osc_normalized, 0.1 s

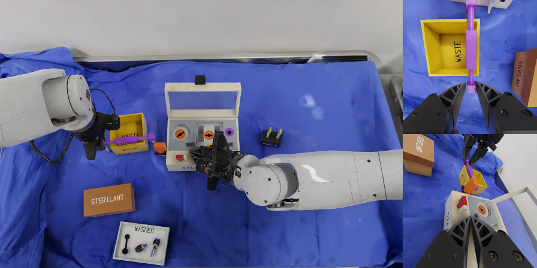R 364 35 80, 47 66 -59, 84 -14 52, 0. L 398 289 69, 1 0 -100, -99 -13 -1, 28. Camera 115 21 825, 37 0 -93, -1 -100 0

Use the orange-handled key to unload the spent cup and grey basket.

[0.000, 0.000, 0.000, 0.000, 0.000, 0.000, 1.00, 0.005, -0.002, 0.038, 0.000, 0.000, 0.000, 0.37]
